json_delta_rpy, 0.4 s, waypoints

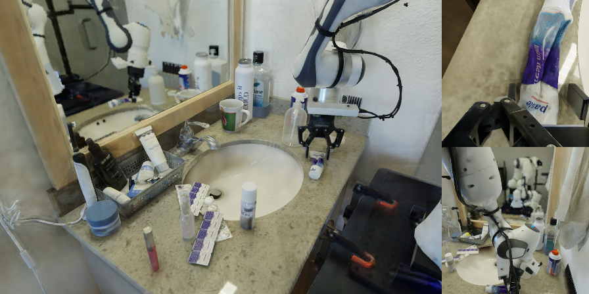R 362 -205 17, -15 27 -95, 87 49 1, 60. Camera 127 571 511, 54 -66 -52, -78 -63 -1

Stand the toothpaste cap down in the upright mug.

{"arm": {"position": {"x": -3.2, "y": 1.9, "z": 0.3}, "rotation": {"roll": 0.1, "pitch": 0.2, "yaw": 0.0}}}
